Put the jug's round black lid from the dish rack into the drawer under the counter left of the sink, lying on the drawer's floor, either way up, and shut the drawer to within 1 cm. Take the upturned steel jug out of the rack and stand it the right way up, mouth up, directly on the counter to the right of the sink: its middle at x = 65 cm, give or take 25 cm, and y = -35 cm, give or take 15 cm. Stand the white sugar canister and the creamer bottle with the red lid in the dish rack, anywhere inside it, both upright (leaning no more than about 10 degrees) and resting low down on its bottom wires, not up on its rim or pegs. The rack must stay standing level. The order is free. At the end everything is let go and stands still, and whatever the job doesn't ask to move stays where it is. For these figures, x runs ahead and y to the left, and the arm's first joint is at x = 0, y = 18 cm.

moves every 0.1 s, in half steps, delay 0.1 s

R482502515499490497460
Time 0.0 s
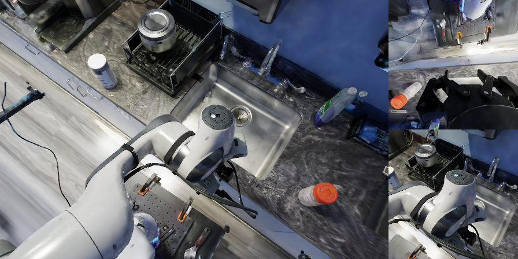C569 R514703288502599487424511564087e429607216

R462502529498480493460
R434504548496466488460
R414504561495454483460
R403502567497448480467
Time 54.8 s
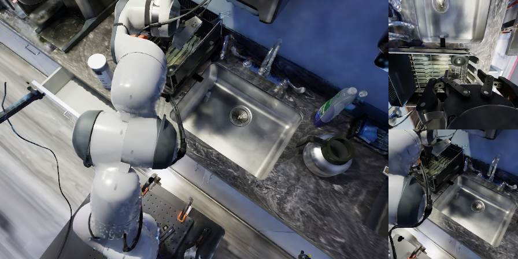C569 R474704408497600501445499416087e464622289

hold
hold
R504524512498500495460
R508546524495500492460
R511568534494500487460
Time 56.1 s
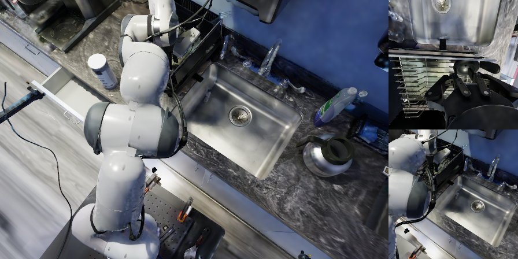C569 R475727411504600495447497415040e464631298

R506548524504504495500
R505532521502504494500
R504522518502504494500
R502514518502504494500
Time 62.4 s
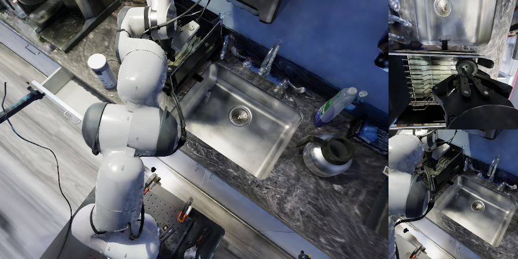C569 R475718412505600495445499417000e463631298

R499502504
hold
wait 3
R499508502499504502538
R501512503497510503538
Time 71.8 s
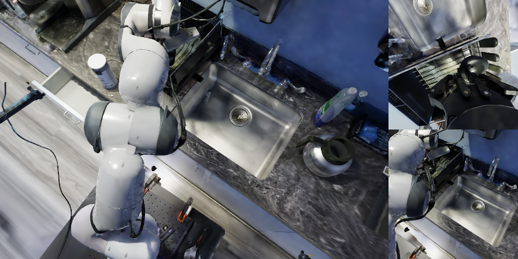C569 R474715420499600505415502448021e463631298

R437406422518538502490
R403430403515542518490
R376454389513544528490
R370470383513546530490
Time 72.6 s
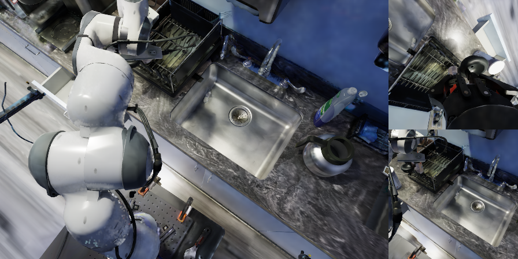C569 R441701402482597519402485485021e451610273

R388542375500554519490
R391546378500554519490
R398558387498554516490
R406568396499552515490
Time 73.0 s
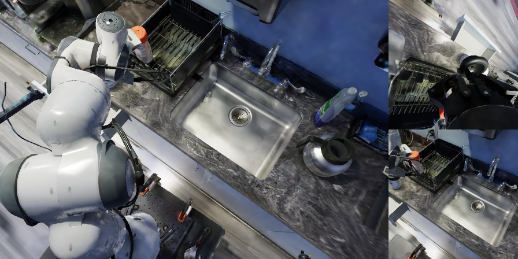C569 R419708388475594521404472510021e445606263

R418590415498546510490
R429606432497542508490
R442624449496538505490
R445636465494534504490
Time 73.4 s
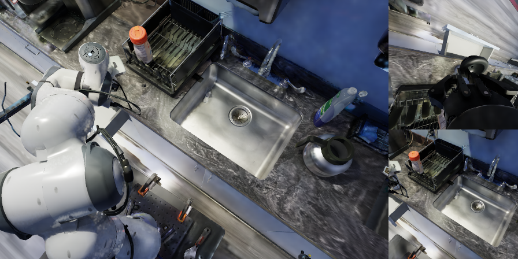C569 R403721377473593524411466530021e442606262

R446644478495530502490
R445648487495528502490
R447644494494526500490
R449640499494526498490
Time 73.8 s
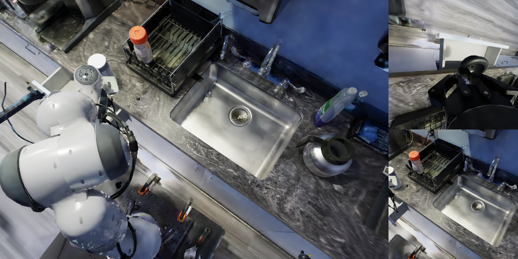C569 R392743373474594523417466544021e440611275

R454628511494524494490
R456618522493524489490
R461608533495524485490
R464600540495522483490
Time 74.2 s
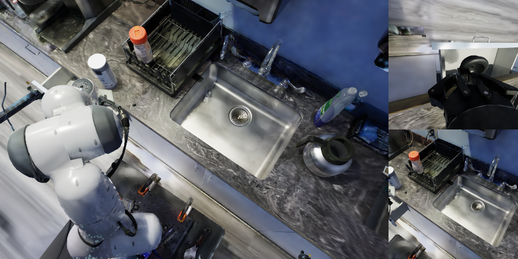C569 R384764372480596520422472555021e432621289

R468594542495520483490
R472592541493520483490
R481584536497514486490
R488574534497510490490
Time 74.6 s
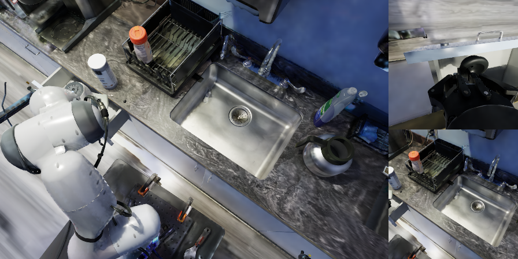C569 R378780375489598517425480564021e418633296

R494564528500506494490
R502554524499506496490
R506530519
R505510515
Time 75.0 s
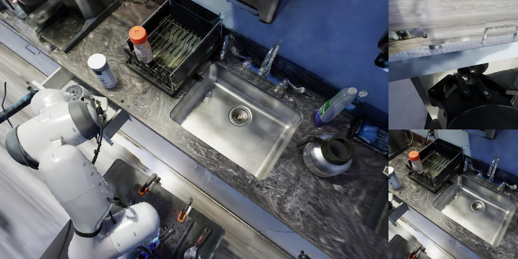C569 R375791377492598516426483566021e412642300

R506494513
R507484509
R508482507
R509482503
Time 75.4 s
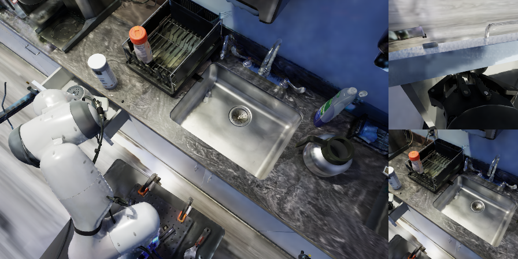C569 R375794379492598516427483566021e411645302

R508484501
R507486498
R506486496
R505490493
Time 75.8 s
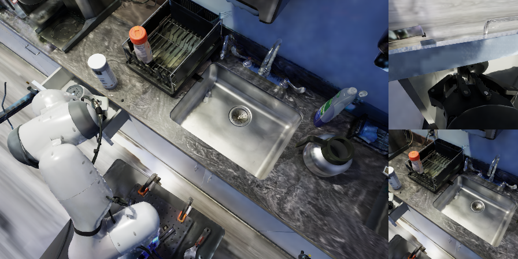C569 R375793380493598517427483567021e411645301

R505494491
R503498491
R503500492
R502500494
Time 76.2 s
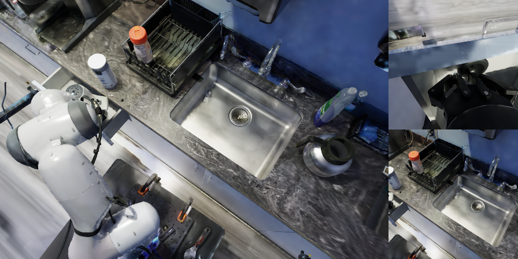C569 R376792380493598517428483567021e411644301

hold
hold
hold
hold
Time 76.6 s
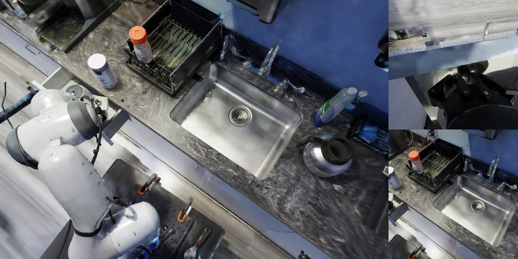C569 R376792379493598517427484567021e411643300

R499504502
R499510502
R499514502
R499518502
R499522504
R498526506
R498530506
R497532508
R494532511
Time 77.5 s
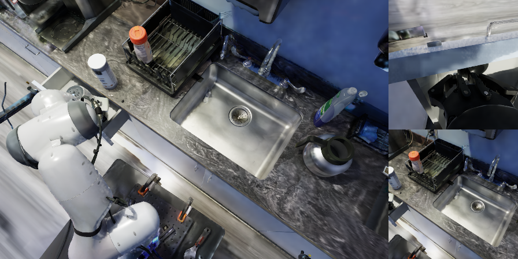C569 R377793378494599516427485567021e411644301

R493532512
R492526516
R492526516
R492526516
R492526516
R492526516
R492526516
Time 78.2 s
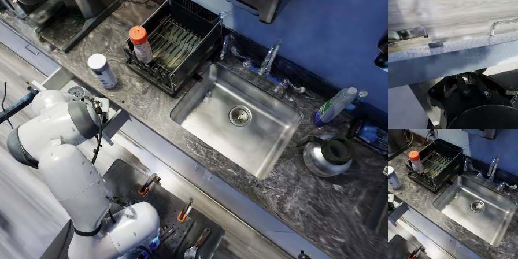C569 R377794377494599515427485567021e411644301

R493526514
R500500500500500500490
R500500500
hold
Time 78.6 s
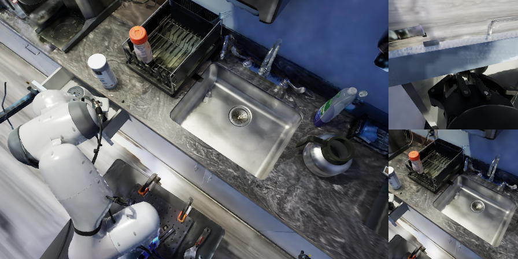C569 R376794379493598517427484567021e411645301

hold
R501500498500500500518
R501498498500500500518
R501498498500500500518
R501494498500500500511
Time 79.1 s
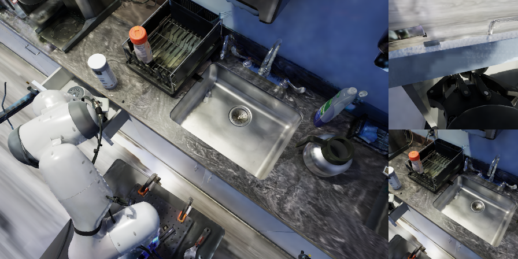C569 R376795379494598516427484567033e410645301

R505466498502498501500
R510440495503494499500
R516410491503492499500
R524388481503488499500
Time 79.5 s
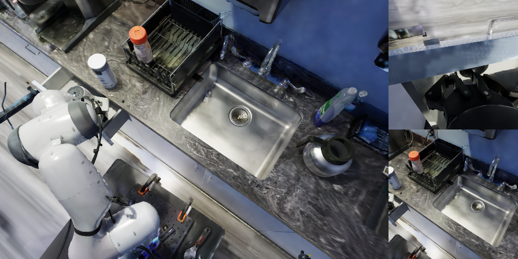C569 R376793380494598517427484566039e411644301

R540374466498484495500
R555366454494480494500
R581366442487474489500
R598370433482468485500
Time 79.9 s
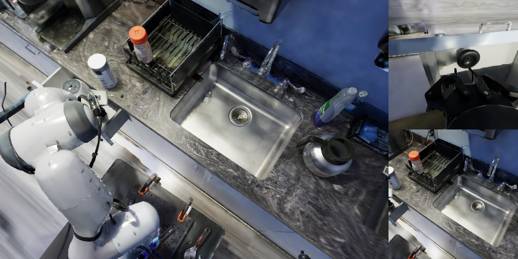C569 R380779379494598517423485561039e415634295

R611376423481464481500
R616380414483462477500
R590396386496464469500
R562412363510466465500
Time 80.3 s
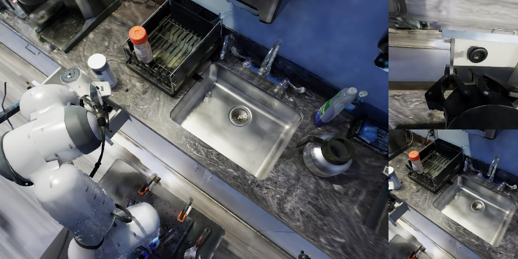C569 R396761372505599509412500547039e422620283

R523438342526474465500
R493458336533480467500
R485472371528488480500
R478482377531488484500
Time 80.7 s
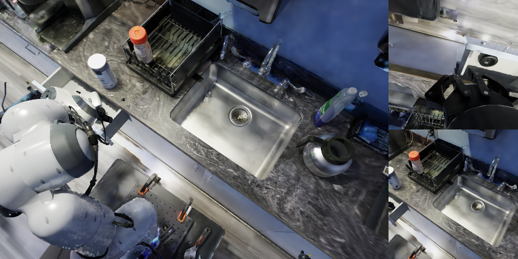C569 R399756356522595522408513537039e424612271

R480484384537488481500
R475498393541484474500
R466512400541482470500
R455538435539476467500
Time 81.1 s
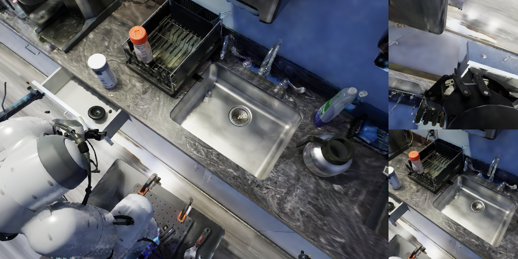C569 R395756340532586541407518533039e422609263

R448562466536470466500
R444592501533468463500
R439614527529466461500
R440612536525470466500e355616548
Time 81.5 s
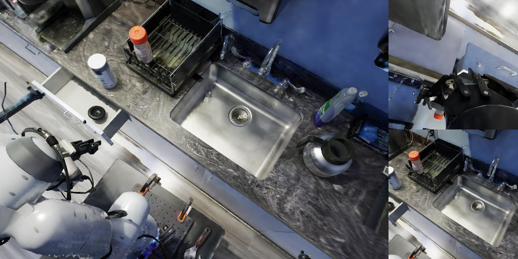C569 R388763334538570560408530524039e409615262

R445606535519474471500e376614543
R461574526512482483500
R474542518505488491500
R486514510503494497500
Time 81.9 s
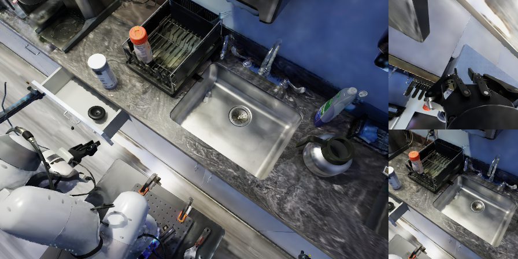C569 R381777338540558571410541517039e392628267

R490498505
R494494500
R495494496
R498496495
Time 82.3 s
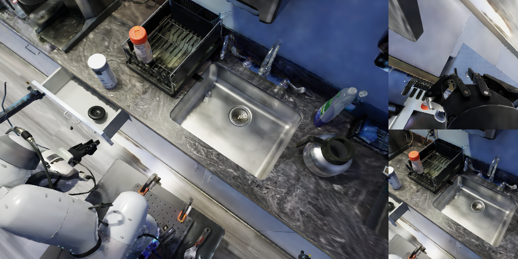C569 R380779339540557572410541517039e390631267

R502496494
R503496497
R505496498
R505496498
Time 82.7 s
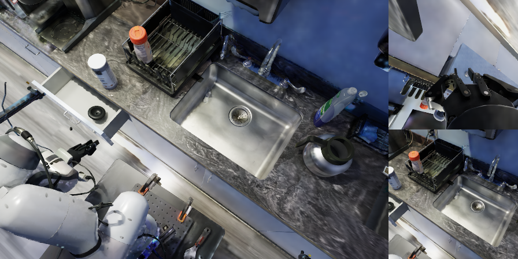C569 R379779339539557572410541516039e390631267

R505496498
R503496497
R503496497
hold
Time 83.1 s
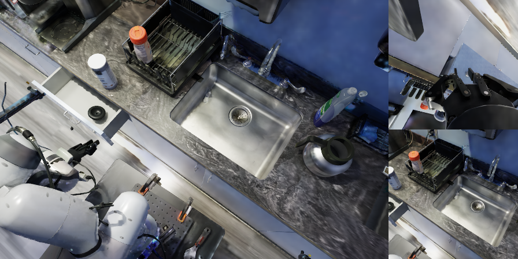C569 R380778339539557572410541516039e390631268

hold
hold
hold
hold
R515502523500500500460
